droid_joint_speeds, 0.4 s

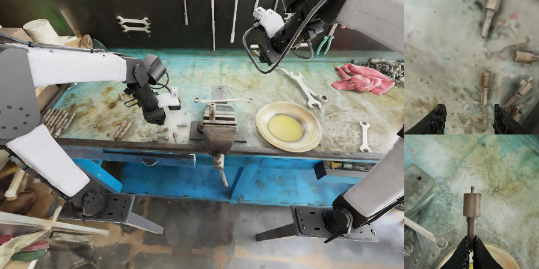R joints 26 103 106 -57 2 -15, 416 -146 258, 54 23 -81, 60 -78 18, 6. L joints -24 101 69 -49 1 44, 315 207 66, 13 -9 -99, -92 -37 -9, 41. Camera -87 2 563, 56 6 -83, 7 -100 -3

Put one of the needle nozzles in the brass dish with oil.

[-0.48, -0.51, -1.20, 0.44, -0.12, 0.15, 1.00, 0.00, 0.01, 0.01, -0.01, -0.01, 0.00, 0.55]
